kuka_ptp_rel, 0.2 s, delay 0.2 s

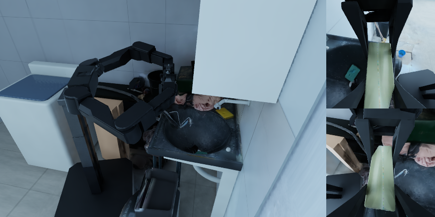R joints -88 45 74 -82 -102 45 58, 481 -122 255, 10 79 -61, 99 -12 0, 39. L joints 103 -17 -105 63 101 -57 -25, 490 -69 246, -15 -83 -53, -98 18 1, 36. Camera 316 -1114 826, 11 82 -56, 99 -14 0

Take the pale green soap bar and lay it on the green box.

R: PTP_REL {A1 -0.14, A2 -0.20, A3 0.22, A4 0.42, A5 -0.17, A6 0.34, A7 0.21}
R: GRIP(72.3)
L: PTP_REL {A1 0.14, A2 -0.12, A3 0.06, A4 0.25, A5 0.27, A6 0.15, A7 -0.10}
L: GRIP(24.2)
